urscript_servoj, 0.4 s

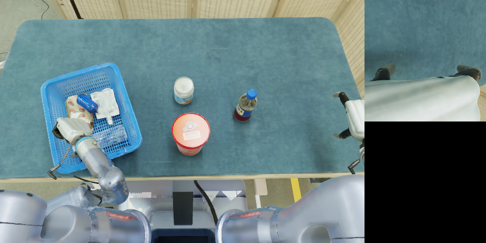R joints 3 -66 3 -91 -83 85 -24, 325 -456 174, 45 12 -88, 89 6 46, 104, tips -5 74 138, -12 162 141, -21 84 90, -36 87 74, -51 84 64. L joints -5 -122 -32 -108 51 102 128, 272 354 71, -13 33 -93, 93 36 0, 62, tips 12 86 128, 30 138 148, 29 83 90, 42 89 75, 56 85 62. Camera -17 8 841, 43 -1 -90, 0 -100 1
servoj([0.0553, -1.1463, 0.0581, -1.5949, -1.4539, 1.4893, -0.4179]) # right
rq_move(0) # right
set_thumb([-0.005, 0.074, 0.138]) # right
set_index([-0.012, 0.162, 0.141]) # right
set_middle([-0.021, 0.084, 0.090]) # right
set_ring([-0.036, 0.087, 0.074]) # right
set_little([-0.051, 0.084, 0.064]) # right
servoj([-0.0924, -2.1314, -0.5630, -1.8783, 0.8842, 1.7725, 2.2327]) # left
rq_move(100) # left
set_thumb([0.012, 0.086, 0.128]) # left
set_index([0.030, 0.138, 0.148]) # left
set_middle([0.029, 0.083, 0.090]) # left
set_ring([0.042, 0.089, 0.075]) # left
set_little([0.056, 0.085, 0.062]) # left

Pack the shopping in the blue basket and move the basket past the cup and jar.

servoj([-0.0946, -2.1449, -0.5506, -1.7953, 0.8826, 1.7380, 2.1722]) # left
rq_move(107) # left
set_thumb([0.012, 0.085, 0.129]) # left
